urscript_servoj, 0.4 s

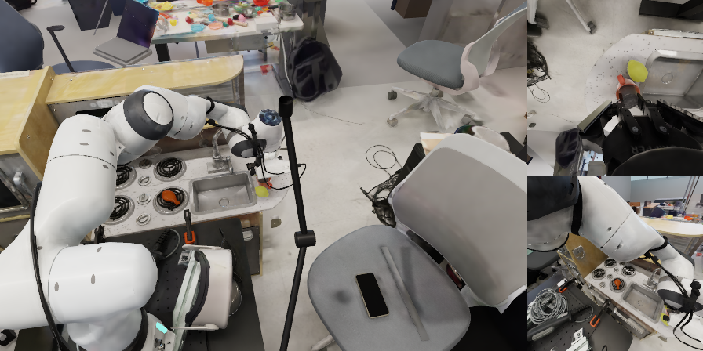R joints -1 75 -42 -83 79 135 -85, 584 -394 62, 20 2 -98, -13 99 0, 35. Camera -252 -256 1013, 66 -11 -75, -16 -99 0
servoj([-0.0214, 1.3169, -0.7357, -1.4402, 1.3747, 2.3615, -1.4812])
rq_move(155)

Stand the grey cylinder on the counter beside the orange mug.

servoj([0.0100, 1.2321, -0.7513, -1.5267, 1.3443, 2.3525, -1.4927])
rq_move(255)
